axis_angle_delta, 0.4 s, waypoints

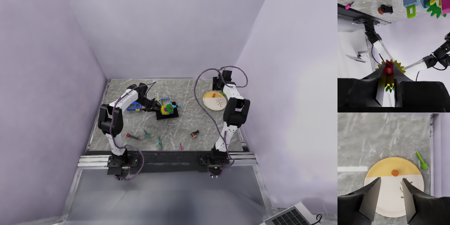R 537 -397 139, 75 -7 -65, -2 -100 8, 44. L 283 41 197, -20 -78 -60, 93 -35 14, 13. Camera -196 22 937, 53 -3 -85, -2 -100 2

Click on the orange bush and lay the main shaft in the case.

right position: 0.3 -1.5 -3.7; rotation: 0.40 0.62 -0.68 12.1
left position: -0.1 -0.1 0.0; rotation: -0.55 0.76 -0.34 0.4; gripper: 0.0
